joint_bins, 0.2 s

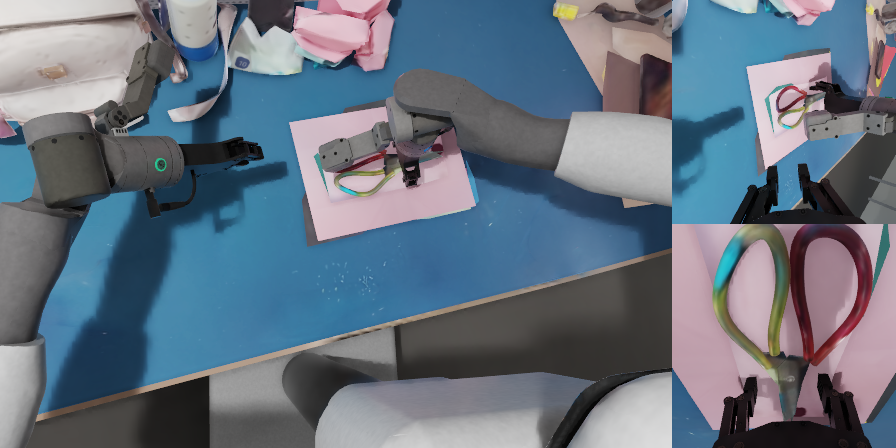R joints 71 15 -109 -75 -1 55 64, 406 -105 24, 5 -25 -97, 98 20 0, 57. L joints 1 46 4 -109 -141 60 51, 367 167 171, 25 -69 -68, 8 -69 72, 20. Camera 157 205 852, 16 -22 -96, -6 -98 21

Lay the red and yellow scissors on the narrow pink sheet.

129 126 127 129 128 128 129 204 128 128 128 128 128 128 128 75
